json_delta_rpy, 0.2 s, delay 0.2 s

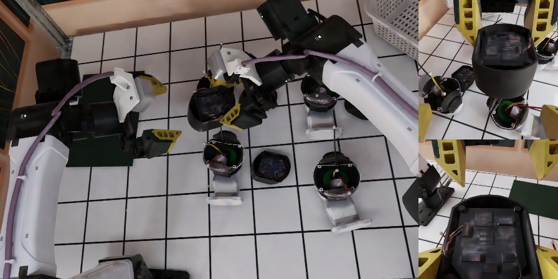R 307 113 253, -31 85 -42, 94 34 -1, 60. L 289 207 264, 35 -80 -49, -92 -39 -3, 86. Camera -10 -20 877, 36 22 -91, 8 -98 -20

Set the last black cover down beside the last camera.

{"right": {"position": {"x": -9.8, "y": -27.1, "z": -2.6}, "rotation": {"roll": 0.3, "pitch": 0.7, "yaw": -2.1}, "grip": 0.45}, "left": {"position": {"x": 6.3, "y": 0.7, "z": 1.3}, "rotation": {"roll": -1.1, "pitch": -0.6, "yaw": 3.7}, "grip": 0.99}}
